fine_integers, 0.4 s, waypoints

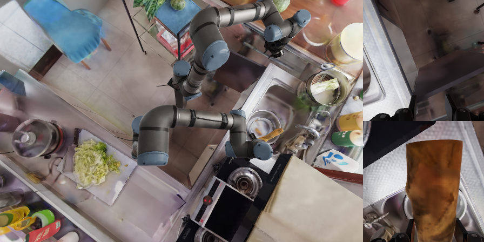R 633 71 888, 20 30 -93, -88 48 -3, 52. L 410 610 887, 0 0 -100, -94 34 0, 40. Camera 281 -199 1888, -9 13 -99, 83 56 0
63323,7129,88838,-14354,24103,2262,5207,41032,60964,88716,17983,-25682,15,3964

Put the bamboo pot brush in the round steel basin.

63543,24047,87647,-13235,23799,3077,1210,41027,60985,88761,18125,-25578,13,3980
